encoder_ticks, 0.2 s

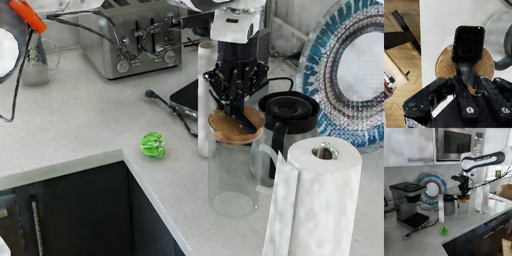R joints -9 2 -13 -101 1 102 97, 530 -208 237, -2 1 -100, 86 -50 -2, 20. Camera -413 -708 841, 72 46 -52, 53 -85 0
1950,2065,1897,896,2055,3212,3156,20

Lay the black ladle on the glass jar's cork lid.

1950,2067,1897,893,2054,3228,3155,0
